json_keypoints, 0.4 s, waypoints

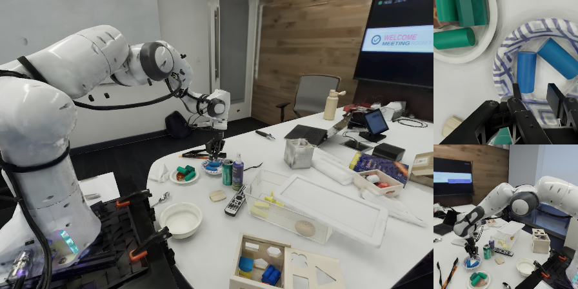R 610 318 87, -21 -6 -98, 92 32 -22, 35. Camera 124 -517 628, 47 77 -43, 85 -52 -1
{"arm": {"points": [635.0, 324.6, 204.3, 584.3, 308.9, 93.1, 635.6, 326.5, 81.1]}}

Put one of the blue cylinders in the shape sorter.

{"arm": {"points": [624.4, 329.3, 147.9, 575.0, 311.8, 36.5, 626.1, 329.3, 24.8]}}
